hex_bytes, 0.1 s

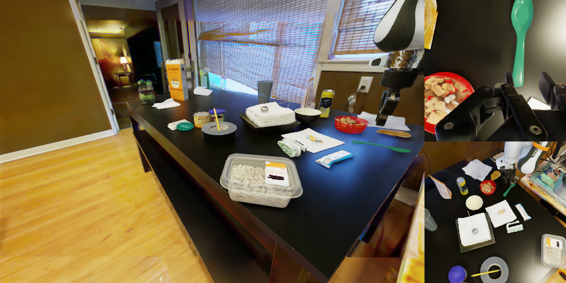R 578 230 565, 1 100 -1, -62 0 -79, 35. Camera 330, -2 45 89, 100 5 0

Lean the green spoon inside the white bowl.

80780180480080080097F
